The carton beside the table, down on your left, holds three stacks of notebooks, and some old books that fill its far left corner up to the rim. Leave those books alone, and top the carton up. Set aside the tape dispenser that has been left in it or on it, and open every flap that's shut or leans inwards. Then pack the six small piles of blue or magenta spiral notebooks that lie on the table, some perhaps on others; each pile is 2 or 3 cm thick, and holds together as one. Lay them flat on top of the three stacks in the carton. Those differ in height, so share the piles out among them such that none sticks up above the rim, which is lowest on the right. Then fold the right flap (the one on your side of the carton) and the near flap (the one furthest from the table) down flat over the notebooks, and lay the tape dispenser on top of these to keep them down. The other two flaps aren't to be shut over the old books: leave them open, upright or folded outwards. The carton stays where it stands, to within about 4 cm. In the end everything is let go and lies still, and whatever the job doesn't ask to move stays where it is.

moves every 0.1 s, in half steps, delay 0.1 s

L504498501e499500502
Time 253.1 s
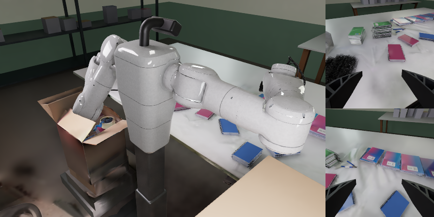C531 R627624487541557571586501449089e572580368 L470656581578557527533500406090e417640488

L519492502501506498500e498502511
L540484505503512497500e498502525
L559476506505518495500e497504540
L578468506507522494500e496502552
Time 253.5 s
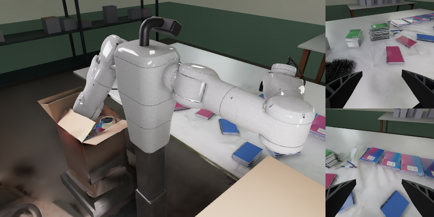C531 R627624487541557571586501449089e572580368 L476654582580556523528501404090e417640491

L591462502509526494500e497500563
L602456496509532494500e498496575
L606452489509536496500e498492585
L608450480510538500500e498484593
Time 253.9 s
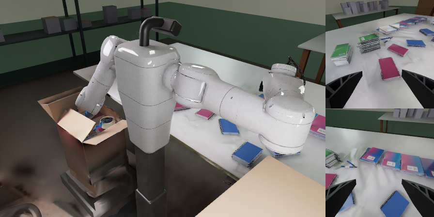C531 R627624487541557571586501449089e572580368 L494646581585551510508505400090e416639504

L606454470511540502500e499476597
L600460461512542505500e500466601
L590470455513542509500e500454603
L575480451512540516500e500442603
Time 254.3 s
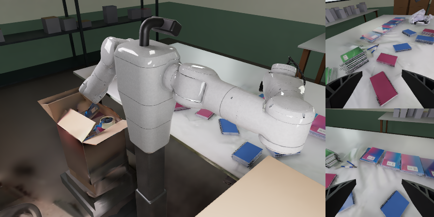C531 R627624487541557571586501449089e572580368 L515638574584553488480511403090e416634524

L556492451512536522500e500430601
L536504460513532528500e500418593
L511518470512528532500e498406585
L488528484513522536500e495396573
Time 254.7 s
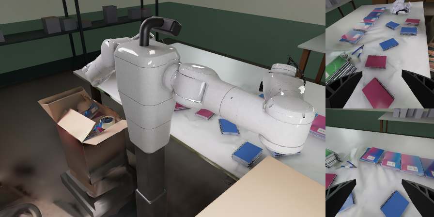C531 R627624487541557571586501449089e572580368 L525638564569567473454512412090e416619543

L464538503514514540500e490386560
L442540522513506544500e486378545
L417538541513496546500e484374529
L395528560515488544500e478374510
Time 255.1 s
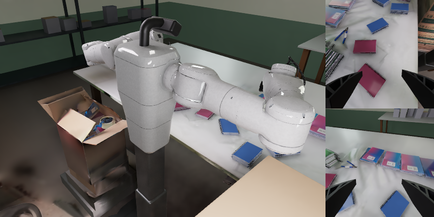C531 R627624487541557571586501449089e572580368 L517646564544586473444503417090e414597554

L373522570513480544500e473374492
L352514577513472544500e472378476
L338498579514464540500e467382459
L325484576513456536500e465392443
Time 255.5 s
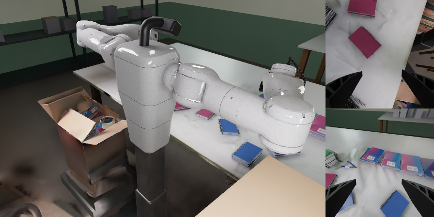C531 R627624487541557571586501449089e572580368 L490651577519597485458494409090e409573551

L318472565511452530500e465404430
L312466550511448526500e466416420
L312462531510444522500e468428411
L318460513508442517500e469442405
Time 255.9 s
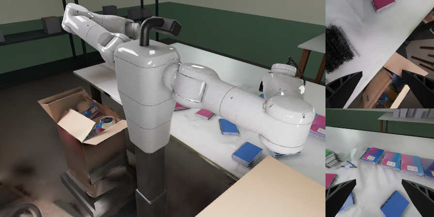C531 R627624487541557571586501449089e572580368 L458648587502600494488494401090e403555540

L324460496507442513500e471454400
L334466477508442508500e475464399
L349472463507444504500e480474400
L366480450504448501500e484486407
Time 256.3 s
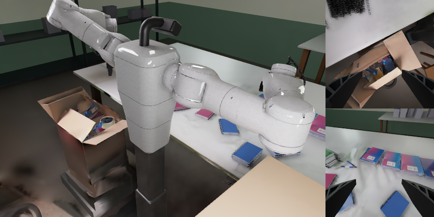C531 R627624487541557571586501449089e572580368 L419640585494600498533500406090e397545519

L385486444504452499500e487494413
L403494441503456497500e491498420
L421498445503462495500e494502432
L436502450503468495500e496504441
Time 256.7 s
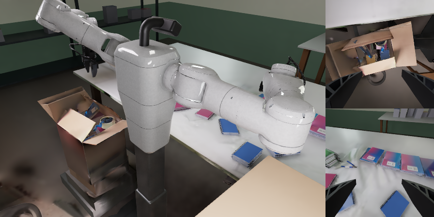C531 R627624487541557571586501449089e572580368 L397638574495600498562501421090e394543502

L453504458503474495500e499504453
L469504466501480496500e500504465
L481502482501488498500e499504480
L492500494e500502492
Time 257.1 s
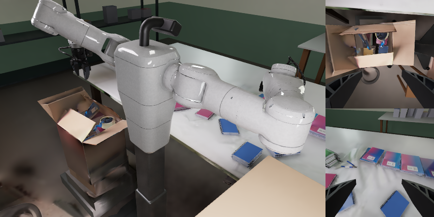C531 R627624487541557571586501449089e572580368 L388639566499600498574500432090e394544494

hold
hold
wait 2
R508506500500504502500e505502503
R527522502500514510500e516506515
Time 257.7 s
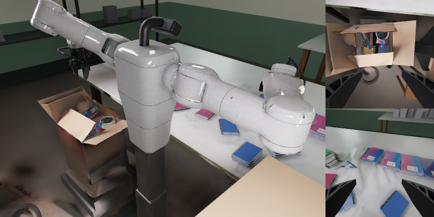C531 R628624487542557571586501449089e573580369 L388639565499600499575500433090e394544493

R550546502498524519500e532514531
R566572500496534526500e544520547
R571598495490544533500e552524559
R561618489483548539500e554528571
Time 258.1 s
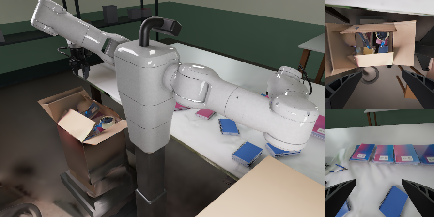C531 R639636486546565560572512431089e579583375 L388639565499600499575500433090e394544493

R542630486477546541500e552530580
R521634478473544540500e547528583
R500626473468542537500e541526583
R485606473467536533500e532524581
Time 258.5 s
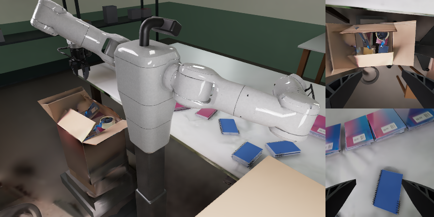C531 R646659482542584535543516411089e588588389 L388639565499600499575500433090e394544493

R474582479470526530500e524520572
R475558483477518522500e516516556
R486532491484510512500e509510535
R494514499495504503500e504504516
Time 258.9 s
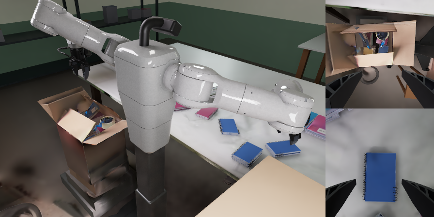C531 R642677476526596507521501402089e594592403 L388639565499600499575500433090e394544493

R498506500
hold
hold
hold
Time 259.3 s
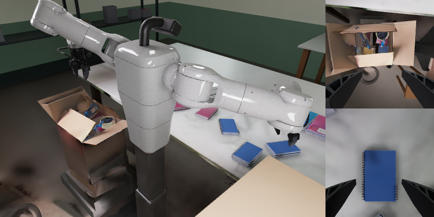C531 R641678476526597505520500402089e594593405 L388639565499600499575500433090e394544493

R510522500
R522546499
R514548497
R506534499
R502528501
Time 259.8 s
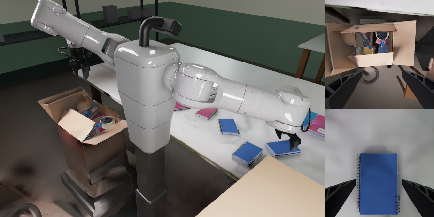C531 R644685476526596506519500402089e594595407 L388639565499600499575500433090e394544493

R502528501
R500522500
R500516500
R500510500498498500460
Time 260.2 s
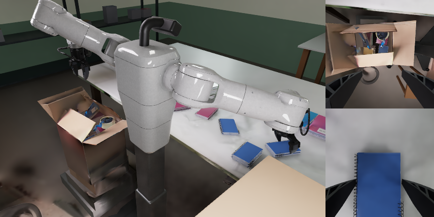C531 R645689476526596505520500402089e594597409 L388639565499600499575500433090e394544493

R498506500498498500460
R498502500500500500460
R498502500500500500460
R498502500500500502460
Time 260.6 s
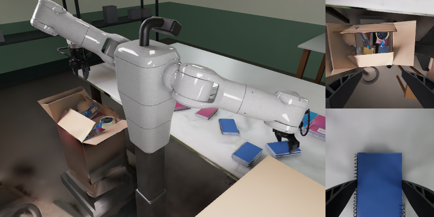C531 R645690476526596505520500402080e594597409 L388639565499600499575500433090e394544493

R496470501
R495438503500498500490
R482420527501488498490
R463422544502478500490
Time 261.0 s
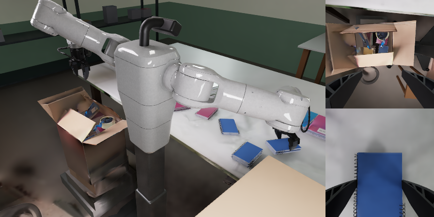C531 R643683476525597505522499402080e594595408 L388639565499600499575500433090e394544493

R448432556502470500490
R446434556502468500490
R440436558502468500490
R438436558504468499490
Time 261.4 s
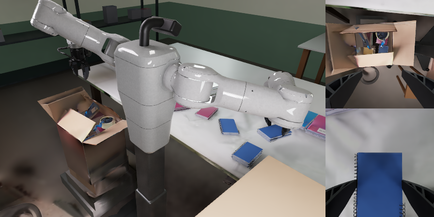C531 R632671486523597509542499409080e595591407 L388639565499600499575500433090e394544493

R434436559504466499490
R436436557502466500490
R464458538502480500490
R490482517502494500490
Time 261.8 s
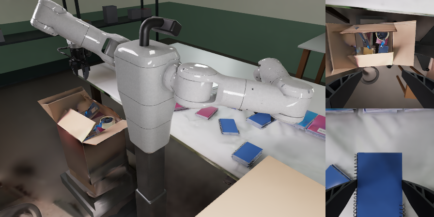C531 R620660496520597515561500420080e596588410 L388639565499600499575500433090e394544493

R502496501
R502496501
R500496502
R500496502
R500496502
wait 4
R492504510500496500490e502502508
R464516538500486498490e503506530
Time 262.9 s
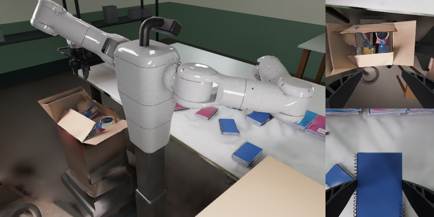C531 R619658497520597516562500421080e596587411 L388639565499600499575500433090e394544493

R421536575498470500490e505512563
R376554600496456501490e504518592
R340562613496444501490e496522612
R307566611497438503490e485524625
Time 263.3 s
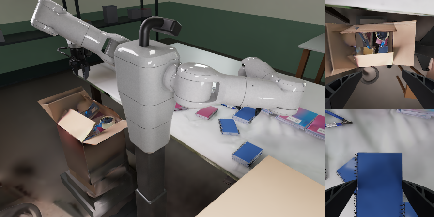C531 R602665514517597519578499438080e596590425 L388639565499600499575500433090e394544493

R283566598499432502490e471524633
R273562580498432500490e458524630
R273554555498434500490e445524622
R286546534500438502490e442520607
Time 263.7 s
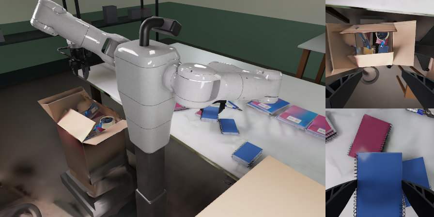C531 R565676531508597524597499474080e592594447 L388639565499600499575500433090e394544493

R316536514500446502490e443514586
R358526500500460502490e452512565
R415516496500476500490e470508538
R466508496500490500490e487504515
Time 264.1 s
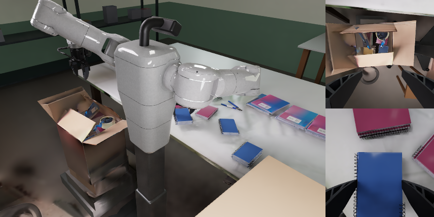C531 R526683536497597526599500513080e581597466 L388639565499600499575500433090e394544493

R491504498
R500504498
R500504498
R500504498
R500504498
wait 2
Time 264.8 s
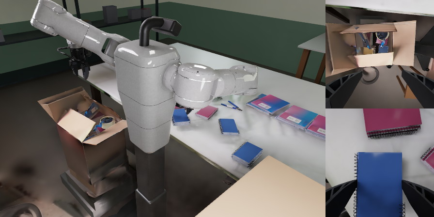C531 R524683536496597526599500516080e579597467 L388639565499600499575500433090e394544493

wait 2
R500512500
R500526500
R498530499
R498524499
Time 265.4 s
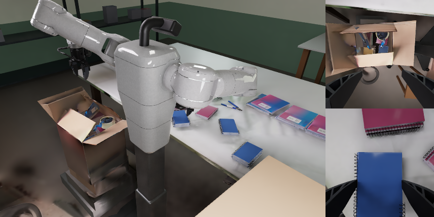C531 R524687536496597526599500516080e579599467 L388639565499600499575500433090e394544493

R498514500e496492509
R500510500e496488509
R502502501500500498514
R500500500500500500510
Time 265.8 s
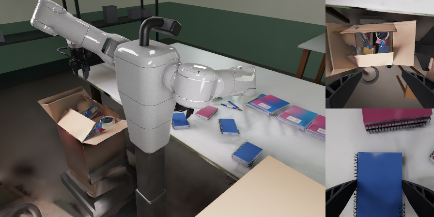C531 R523690536496597526599500516080e578599468 L388639565499600499575500433090e394544493

R500500500500500500509
hold
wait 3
R504470499
R504440499
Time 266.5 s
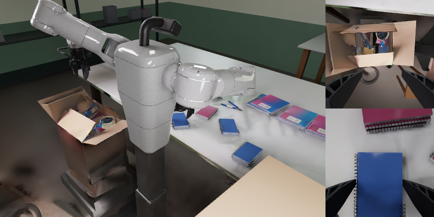C531 R523690536496597526599500516089e578599468 L388639565499600499575500433090e394544493

R519436493502504500500
R533446484500508500500
R553450471498512500500
R562446466500514500500e540448451
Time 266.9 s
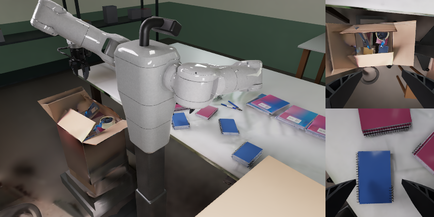C531 R528678533497597525599500512089e582591465 L388639565499600499575500433090e394544493

R542468479500508500500e523462470
R515490494
hold
hold
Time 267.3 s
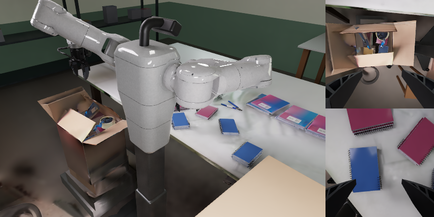C531 R535672530498597525600500507089e587585460 L388639565499600499575500433090e394544493

hold
R518504489497504497500e504494493
R569512469492512494500e518478471
R637518438489524488500e532456439
R690518400484538485500e541440406
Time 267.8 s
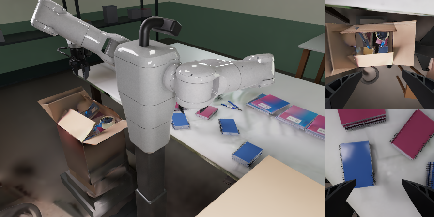C531 R544674525502598521600498501089e589582455 L388639565499600499575500433090e394544493

R706512363481550488500e537436382
R697502339482558492500e528438361
R667498325485562499500e513446351
R621498329492564508500e498462350
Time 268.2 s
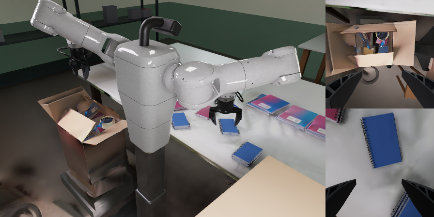C531 R583676497513599505594489467089e595570432 L388639565499600499575500433090e394544493

R574502346497560515500e488478359
R534506377502550516500e481494379
R510508413504538516500e480504408
R496506451505524511500e486504444
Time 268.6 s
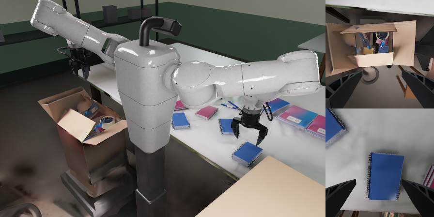C531 R596676468504600500575497434089e594566406 L388639565499600499575500433090e394544493

R498502482503510503500e494502477
hold
hold
hold
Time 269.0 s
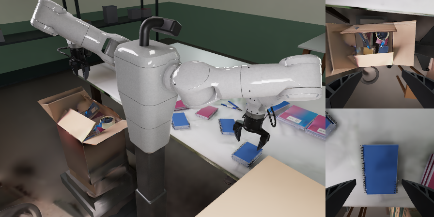C531 R596677464501600501570500429089e592566400 L388639565499600499575500433090e394544493

hold
R511524503500498500500
R520548505500496500500
R515546503
R507532502
R503526505
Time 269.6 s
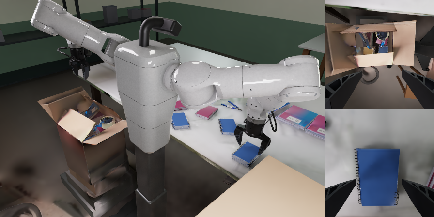C531 R598684465501600501571500430089e594568405 L388639565499600499575500433090e394544493

R503526505
R501520504
R500516500
R500508500500500500460
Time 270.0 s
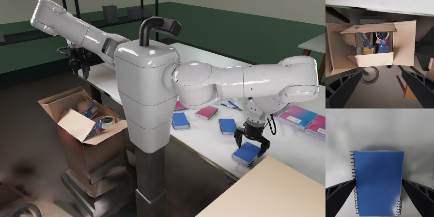C531 R599688466501600501571500430089e595570408 L388639565499600499575500433090e394544493

R500504502500500500460
R500502502500500500460
R500502502500500500460
R500502500500500500460
